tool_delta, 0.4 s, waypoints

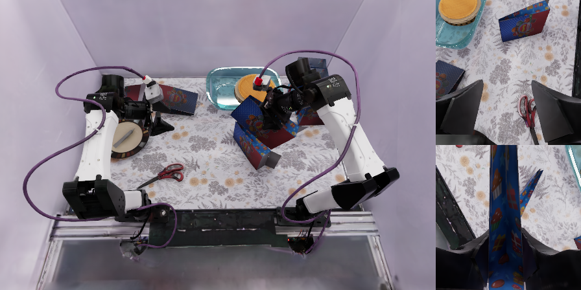R 164 637 451, -59 77 24, 43 4 90, 35. L -151 656 473, 88 39 26, 27 3 -96, 73. Camera 942, 1 87 49, 100 -1 0

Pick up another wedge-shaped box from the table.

R542451507514525477465 L553553533474507505499
